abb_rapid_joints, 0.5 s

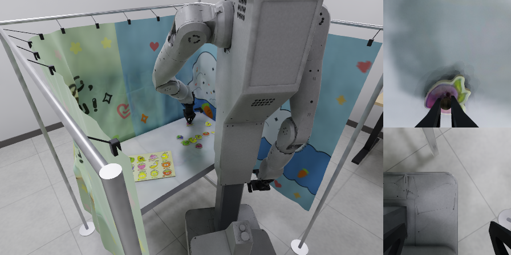R joints 22 0 0 39 0 6 0, 85 -210 -210, 39 0 -92, 0 -100 0, 89. L joints 38 21 -73 -45 -6 32 46, 573 168 25, 0 0 -100, -97 -24 0, 11. Torso joints -52. Base. Head 17 69. Camera -868 326 968, 82 -10 -56, -12 -99 0
T_ROB_R: MoveAbsJ [22.0,0.3,0.4,38.9,-0.4,5.9,-0.3], vmax, fine, tool0;
T_ROB_R: g_MoveTo 88.9;
T_ROB_L: MoveAbsJ [38.2,21.2,-73.3,-44.8,-6.5,32.4,45.5], vmax, fine, tool0;
T_ROB_L: g_MoveTo 11.3;
Set_torso [-51.7];
Set_base [0.0,0.0,0.0];
Set_head [17.3,68.9];

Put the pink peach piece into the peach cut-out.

T_ROB_L: MoveAbsJ [38.8,24.6,-73.3,-51.4,-6.6,35.9,47.2], vmax, fine, tool0;
T_ROB_L: g_MoveTo 0.0;
Set_head [17.3,69.1];
